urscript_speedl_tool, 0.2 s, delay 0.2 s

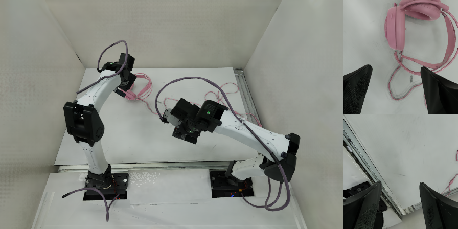R 89 643 292, -19 93 30, 31 -23 92, 59. L -242 676 570, -35 81 47, 45 -30 84, 76. Camera 857, 0 86 51, 100 0 0

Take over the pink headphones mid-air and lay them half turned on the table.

speedl(in_tool([0.000, 0.000, 0.000, 0.00, 0.00, 0.00]), a=5) # right
rq_move(70) # right
speedl(in_tool([0.000, 0.000, 0.000, -0.01, -0.02, 0.01]), a=5) # left
rq_move(21) # left
